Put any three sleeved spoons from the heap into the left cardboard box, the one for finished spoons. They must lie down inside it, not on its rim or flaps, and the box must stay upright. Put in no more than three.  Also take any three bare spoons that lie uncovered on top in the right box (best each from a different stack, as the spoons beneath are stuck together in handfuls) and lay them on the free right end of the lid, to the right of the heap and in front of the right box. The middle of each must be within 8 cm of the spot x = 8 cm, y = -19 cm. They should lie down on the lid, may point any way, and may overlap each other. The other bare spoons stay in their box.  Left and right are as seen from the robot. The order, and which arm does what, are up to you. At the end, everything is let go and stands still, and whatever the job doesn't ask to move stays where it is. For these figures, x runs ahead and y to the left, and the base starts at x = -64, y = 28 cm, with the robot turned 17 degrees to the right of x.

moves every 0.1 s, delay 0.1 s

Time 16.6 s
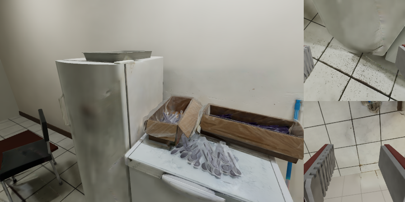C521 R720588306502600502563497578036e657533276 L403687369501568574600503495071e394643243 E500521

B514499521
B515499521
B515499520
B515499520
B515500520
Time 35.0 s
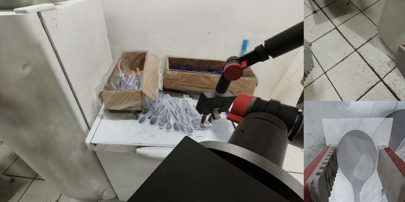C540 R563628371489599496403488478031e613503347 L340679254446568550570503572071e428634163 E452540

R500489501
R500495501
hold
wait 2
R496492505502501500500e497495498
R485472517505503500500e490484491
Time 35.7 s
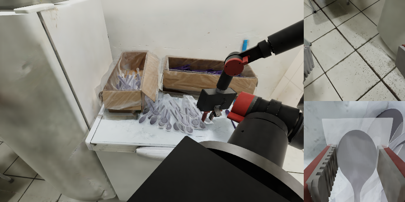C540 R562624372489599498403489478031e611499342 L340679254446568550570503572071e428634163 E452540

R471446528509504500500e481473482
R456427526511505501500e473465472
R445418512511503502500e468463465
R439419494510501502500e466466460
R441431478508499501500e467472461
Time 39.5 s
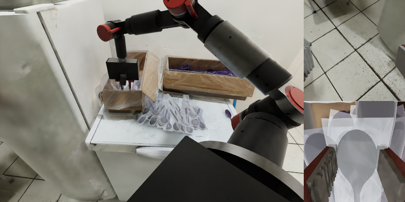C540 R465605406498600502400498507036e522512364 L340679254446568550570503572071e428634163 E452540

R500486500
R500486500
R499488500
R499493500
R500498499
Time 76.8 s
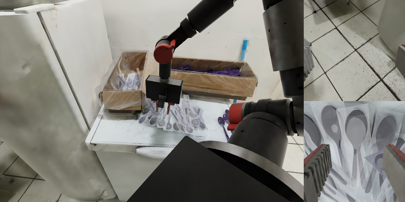C540 R510611371500600500405500532042e555486352 L340679254446568550570503572071e428634163 E452540

hold
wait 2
R500511502501501500500e494504505
R499534501501502500500e481513515
R499549495500502500500e472520521
R500540491e477518517
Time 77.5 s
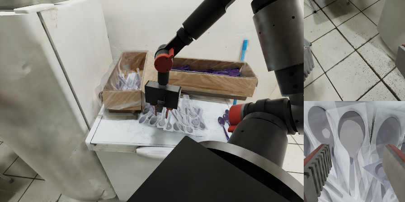C540 R509623371500600501407499536042e551489356 L340679254446568550570503572071e428634163 E452540

R500517494e491508508
R500503499
R500500500
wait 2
R500500500500500501495
R500500500500500501495
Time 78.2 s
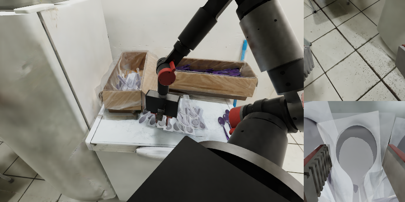C540 R509628370500600500406500535040e546493359 L340679254446568550570503572071e428634163 E452540

R500500500500500500493
R500500500500500500493
R500499500500500500493
R500499500499500500493
R500500500500500500493
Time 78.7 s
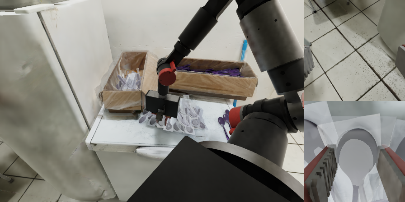C540 R510628370500600500406500535031e547493359 L340679254446568550570503572071e428634163 E452540

R500500500500500500495
R500494501500500500495
R500488500500500500506
R499485500
R500489500
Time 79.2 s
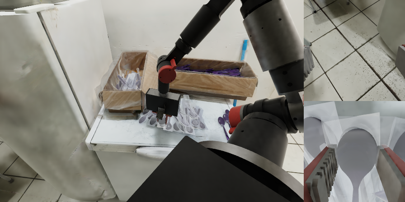C540 R510624370500600500406500535031e549492359 L340679254446568550570503572071e428634163 E452540

R500495500
hold
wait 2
R493489501501498501500e506497497
R479461502504494505500e521488488
R467430502508491508500e537480477
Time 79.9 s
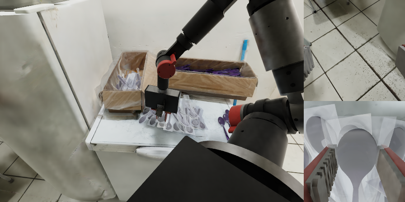C540 R506616370497600503405497531031e555489355 L340679254446568550570503572071e428634163 E452540

R466412499511489509500e544480471
R477418494511489508500e541485472
R488443494508493506500e529491481
R495476497503497503500e512497492
R499495499
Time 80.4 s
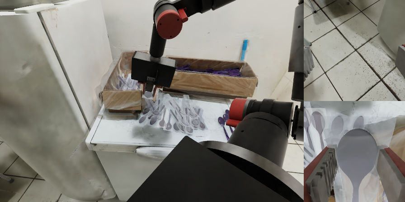C540 R495583369484597516403481515031e570483345 L340679254446568550570503572071e428634163 E452540

hold
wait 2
R498499502e498500501
R492498507e493501505
R485497514500498500500e487503509
R478497521500497500500e481506513
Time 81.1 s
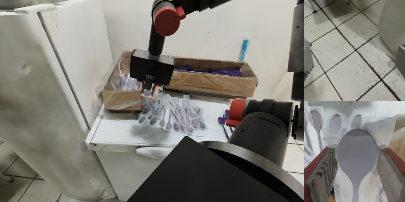C540 R492582372484597516403482514031e567484348 L340679254446568550570503572071e428634163 E452540

R473498526500497500500e475509517
R471500531499496499500e472512520
R471504536499496499500e469516522
R471507540500497499500e468519522
R474512542500498499500e467523522
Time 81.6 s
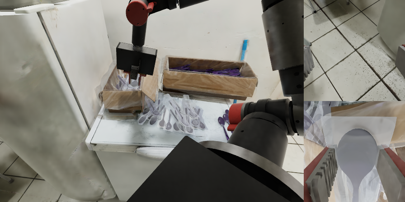C540 R476583390483598514402482507031e553492358 L340679254446568550570503572071e428634163 E452540

R478517543499498498500e467527522
R484521543499498497500e468530521
R489524541499499497500e471531519
R494526538498499497500e474531516
R499526533498499497500e478529513
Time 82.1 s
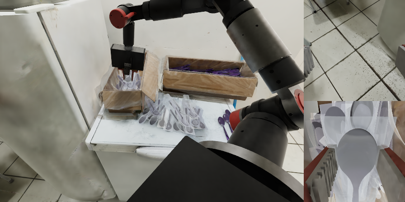C540 R468593413487598512401486503031e538506368 L340679254446568550570503572071e428634163 E452540

R502525528499500497500e481527511
R504522522499501497500e486523509
R504517515e489518506
R503510508500500499500e495509503
R501503503e497504501
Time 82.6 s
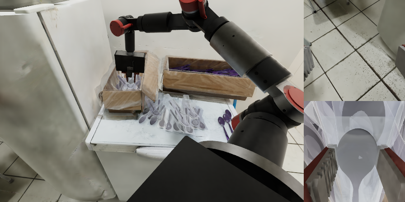C540 R469603423491599510401490504031e531516372 L340679254446568550570503572071e428634163 E452540

hold
hold
hold
hold
R500494500500500500514
R500488500500500500511
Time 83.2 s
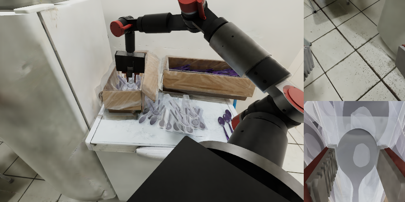C540 R470603423491599510401491504034e531516372 L340679254446568550570503572071e428634163 E452540

R500486500500500500505
R499485500
R499488500
R500494500
hold
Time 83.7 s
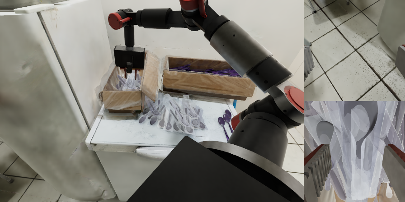C540 R470597424491599511400491504042e531514371 L340679254446568550570503572071e428634163 E452540

hold
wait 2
R499485491e503491496
R501453470e513471486
R505433457e522458478
R507445464e520466480
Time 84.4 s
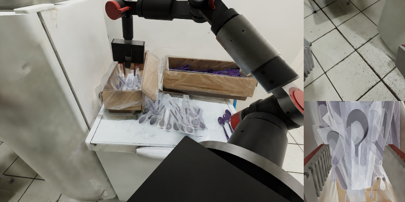C540 R470584415491599510400491504042e534508368 L340679254446568550570503572071e428634163 E452540

R505477484e509486491
R502495497
hold
hold
hold
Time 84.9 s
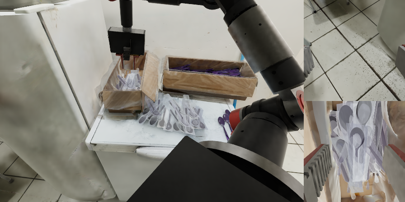C540 R471574408491599511401490503042e538500364 L340679254446568550570503572071e428634163 E452540

hold
hold
hold
hold
hold
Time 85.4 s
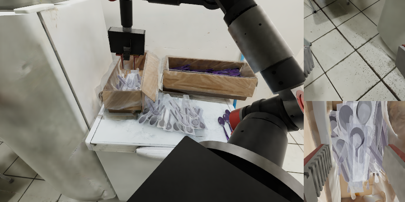C540 R471574408491599511401490503042e538500364 L340679254446568550570503572071e428634163 E452540

hold
hold
hold
hold
hold
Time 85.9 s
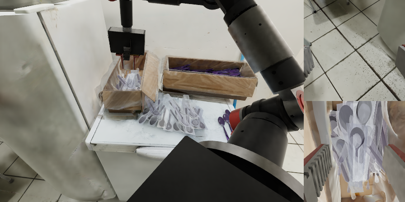C540 R471574408491599511401490503042e538500364 L340679254446568550570503572071e428634163 E452540

done
